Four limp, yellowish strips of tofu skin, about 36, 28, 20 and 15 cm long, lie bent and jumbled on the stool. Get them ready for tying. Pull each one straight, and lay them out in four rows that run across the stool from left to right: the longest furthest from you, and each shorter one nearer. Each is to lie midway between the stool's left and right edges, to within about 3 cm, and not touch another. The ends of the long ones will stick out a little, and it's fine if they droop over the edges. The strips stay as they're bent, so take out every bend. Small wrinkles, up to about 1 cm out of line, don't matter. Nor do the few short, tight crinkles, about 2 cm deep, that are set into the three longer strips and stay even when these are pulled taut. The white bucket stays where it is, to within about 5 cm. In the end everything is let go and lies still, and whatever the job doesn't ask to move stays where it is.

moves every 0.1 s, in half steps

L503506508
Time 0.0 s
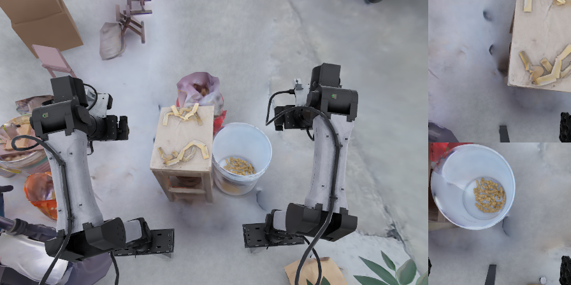C559 R559647355495589545600503504094 L423647346498588547600498507094

L506512517500498500500
L513526536500494500494
L521538557500490497494
L521548574501486499488
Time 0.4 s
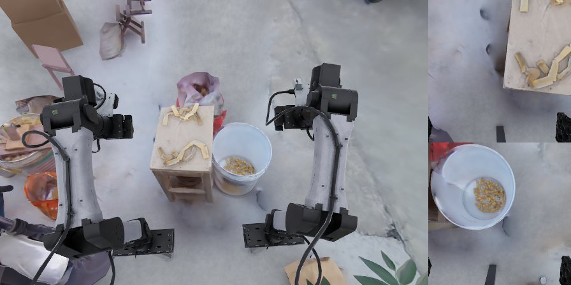C559 R559647355495589545600503504094 L426651350499589545600497507087

L519550583504484498491
L519546583506482500495
L519542586507480498491
L519542586507480498491
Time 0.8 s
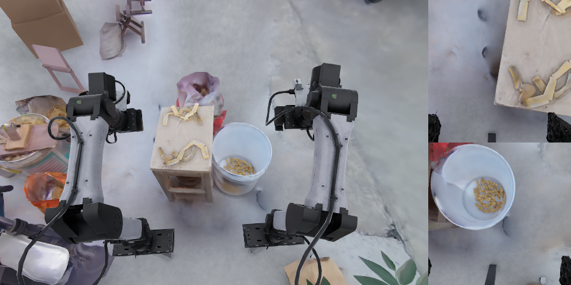C559 R559647355495589545600503504094 L430660361498590544599496513075

L520546587506480500495
L513534566506484500500
L514534567507484501491
L515534569507484501491
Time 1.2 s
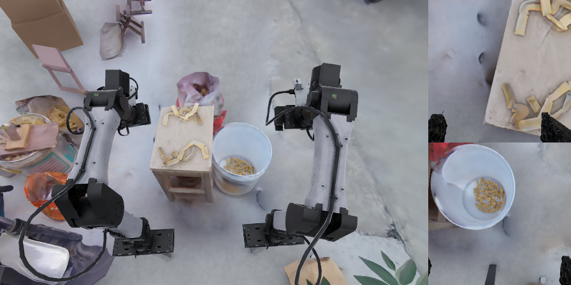C559 R559647355495589545600503504094 L433666371496590544598495520066

L523544578506482500495
L518538563503486500500
L515534566506484500491
L516526572510484501491
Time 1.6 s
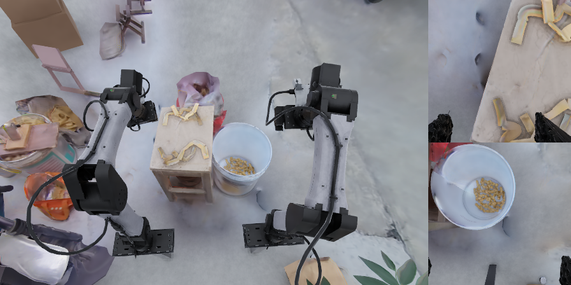C559 R559647355495589545600503504094 L436675379494591541596495526058

L523530584510484501495
L520518573510488501500
L519516574511486500491
L519516577511484500491
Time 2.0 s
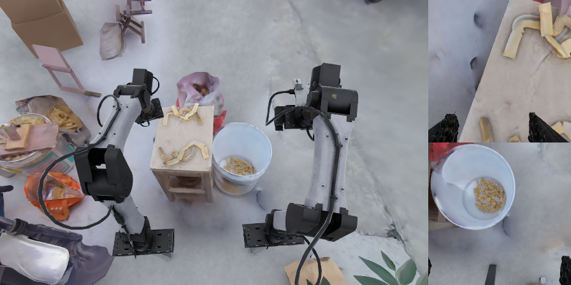C559 R559647355495589545600503503094 L439682388492591541595494531049

L525524588511484500495
L520522570510488501500
L521528566507488501494
L520526570508486500494
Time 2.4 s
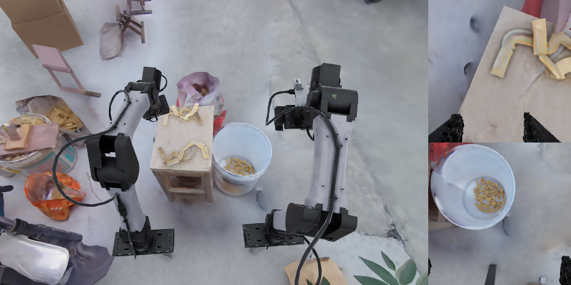C559 R559647355495589545600503503094 L442688397491591541593493536043

L523530584510484501500
L527544582507484501500
L527550580507484501500
L523542570507486501500
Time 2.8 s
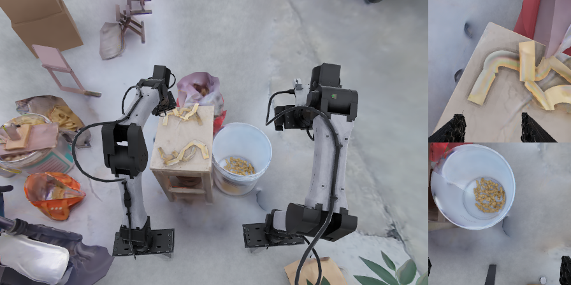C559 R559647355495589545600503503094 L446695407489590541591492541042

L520538564507486501500
L516534559507488501500
L518530554507488501500
L514526540506490503500
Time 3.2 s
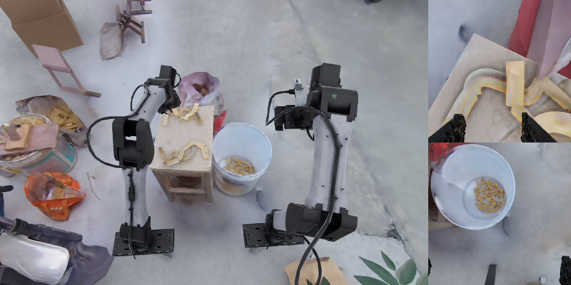C559 R559647355495589545600503503094 L449702416488590542588491546042

L513522536506492503500
L511518532504494504500
L510516531506494503500
L508516527503494503500
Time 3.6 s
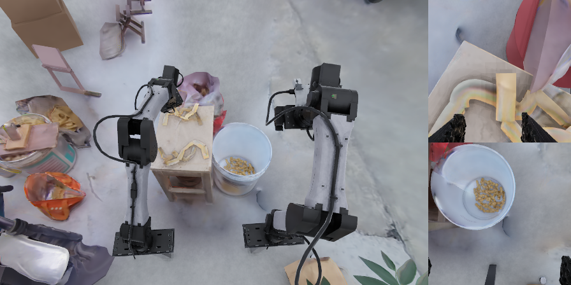C559 R559647355495589545600503503094 L450705420487590542587490548042

L509518522503494503500
L509514519
L509516514
L509516517
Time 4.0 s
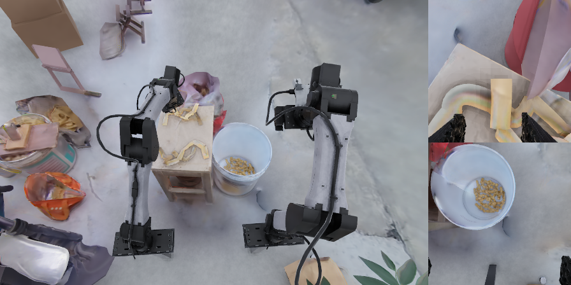C559 R559647355495589545600503503094 L451707422487589543586489549042

L508516518
L506514514
L506510508
L506506508
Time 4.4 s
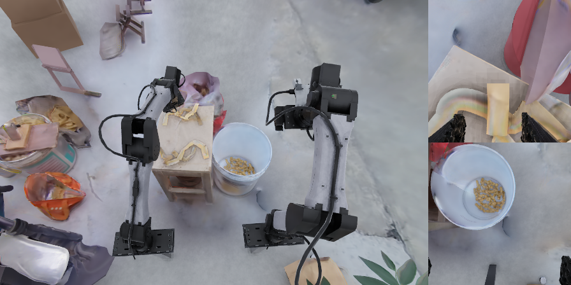C559 R559647355495589545600503503094 L451708423487589543586489549042

L506504508
L505504507
L504508504
L503508500
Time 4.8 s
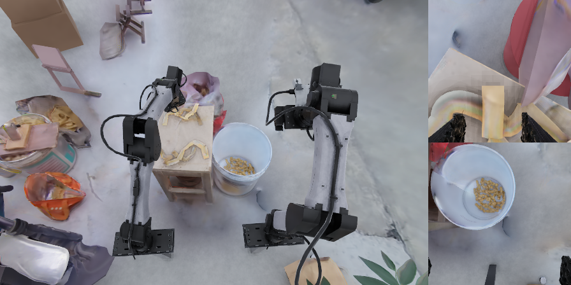C559 R559647355495589545600503503094 L452708424486589544586490549042

L499504501
hold
hold
hold
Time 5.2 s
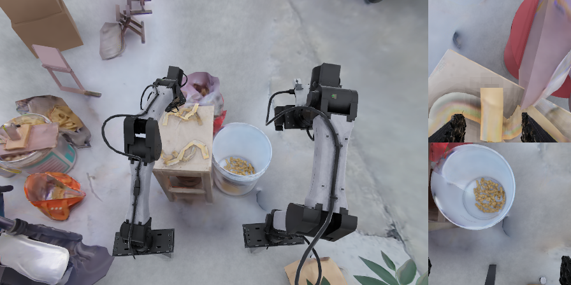C559 R559647355495589545600503503094 L452708424485589544586490550042

L498500496
L498500496
L498502496
L498502496
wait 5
L499504499499498499495
L499508499499498499495
L499514501499498499495
L499520501
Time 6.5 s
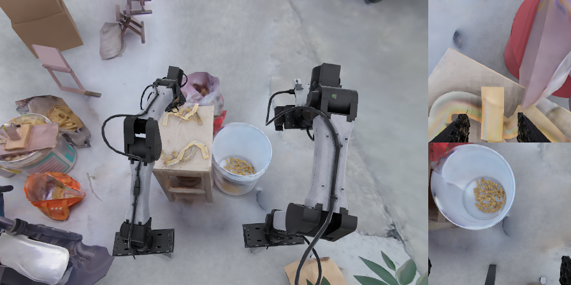C559 R559647355495589545600503503094 L452709424485589544586490550036

L500522503
L499528504
L499530507
L499532507
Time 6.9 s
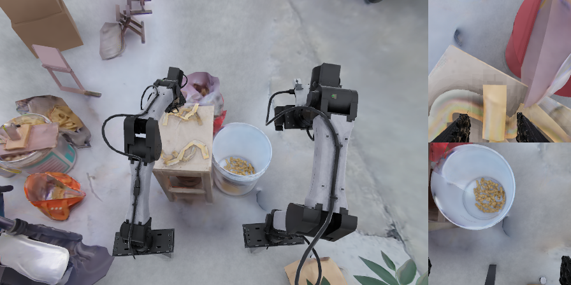C559 R559647355495589545600503503094 L452710423485589542586491551035

L500534508
L499534510
L500530511
L500532511
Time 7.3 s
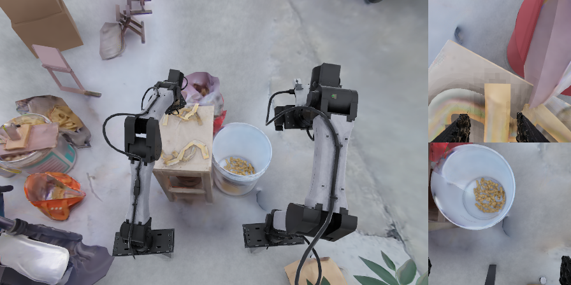C559 R559647355495589545600503503094 L452713423484590542586491551035

L500532511
L500530511
L500530511
L500530511
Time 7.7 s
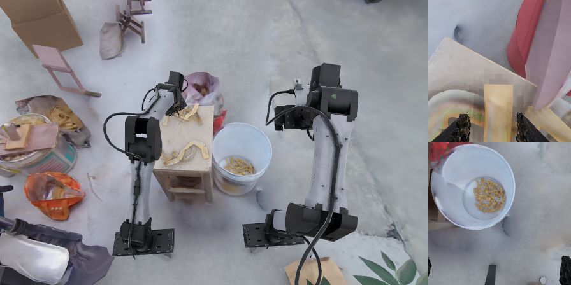C559 R559647355495589545600503503094 L452715423484590542586491551035

L500528511
L500528511
L502528513
L500528511
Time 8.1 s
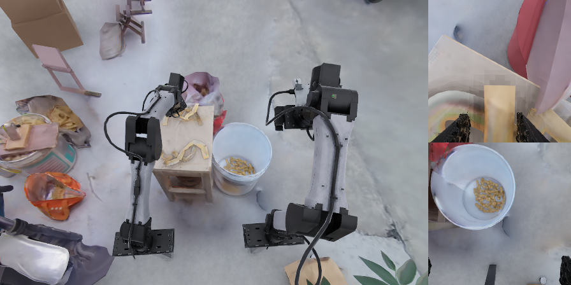C559 R559647355495589545600503503094 L452717423484589542586491551035

L500500500500500500500
L500500500
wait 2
R496502502500496500500
R492504506501492499500
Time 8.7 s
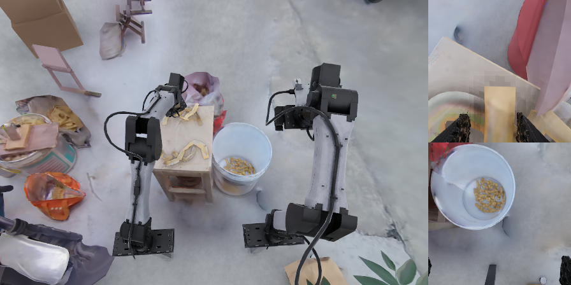C559 R559647355495589545600503504094 L451717423484589542586491551035

R481510515503484497500 L500500500500500500489
R471514522503474497500 L500500500500500500489
R457518531506464497493 L504498501501500499485
R449520540508460497493 L507498504501502496490
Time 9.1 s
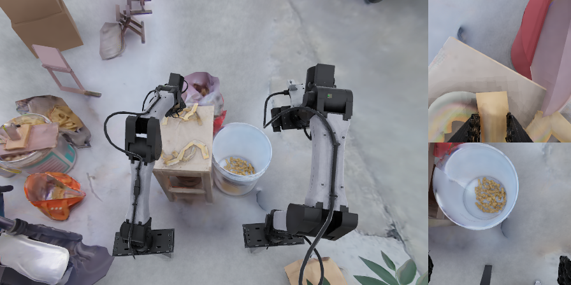C559 R557649356494589544599501511091 L450717422482589541585493551021

R444526546508456497493 L507498504501502496488
R441524549510454498500 L504498504501502499493
R438524552511452500495 L502498504503500500494
R436524552513450501500 L502498504503500500495
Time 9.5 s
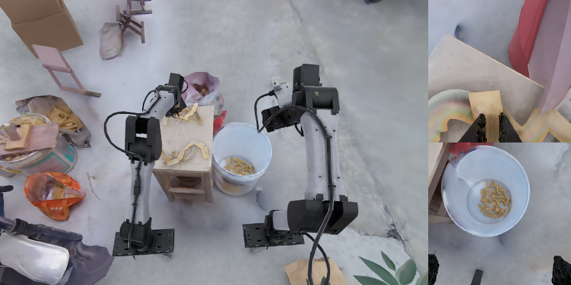C559 R550653361488589544595498530083 L451717422484590541586492551011

R429528554513448501494 L502486504503502500490
R424532555513446501495 L502476504503502500490
R419534558514444502493 L503452500501506501490
R417538560514442502495 L503428497501510501490
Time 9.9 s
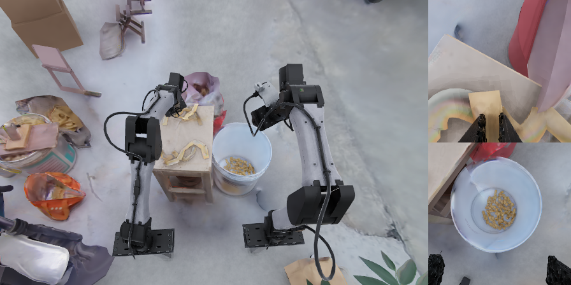C559 R539660369477588543584496554074 L451716422485590541586492551011

R437526545513454504500 L503430497501510501490
R434526545512454505500 L504420490501520501490
R430530544513452507500 L504408484501526501490
R434526539512458505500 L502406486503526503490
